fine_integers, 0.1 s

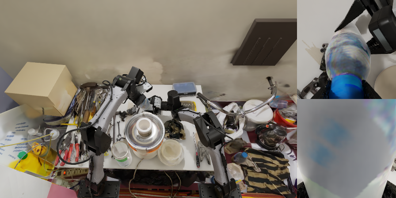R 459 76 437, 18 96 -24, 93 -9 34, 70. L 419 111 554, 30 -20 -93, -71 -70 -8, 34. Camera -102 35 1326, 56 3 -82, 3 -100 -2
45851,7587,43672,-13371,-16002,-14260,6955,41946,11104,55428,27742,-11946,5517,3372

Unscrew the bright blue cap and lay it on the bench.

45908,7514,43633,-13658,-15939,-14168,5535,42140,11133,55530,28496,-7489,5063,1971
